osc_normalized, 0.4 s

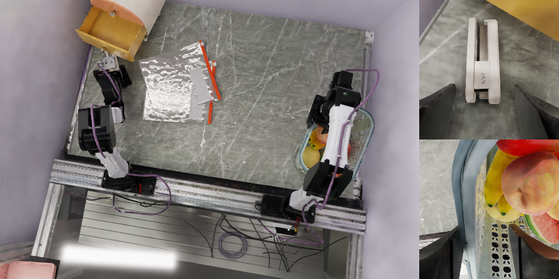R 294 -338 158, 3 -2 -100, -20 -98 1, 50. L 420 447 32, 86 36 -35, 39 -92 0, 68. Camera -52 -11 1371, 19 3 -98, 17 -99 0

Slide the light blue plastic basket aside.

[0.000, 0.004, 0.016, 0.003, -0.006, 0.008, -0.08, 0.003, -0.006, -0.008, -0.001, 0.005, -0.001, -0.51]
